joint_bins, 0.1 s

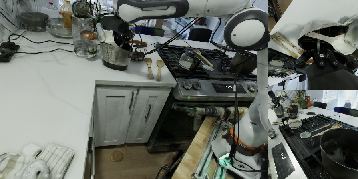R joints 9 34 0 -67 -21 108 93, 767 40 156, 19 -32 -93, 97 21 13, 32. Camera 225 620 447, 43 -65 -63, -74 -65 16

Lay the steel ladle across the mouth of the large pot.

128 128 128 128 128 128 128 98
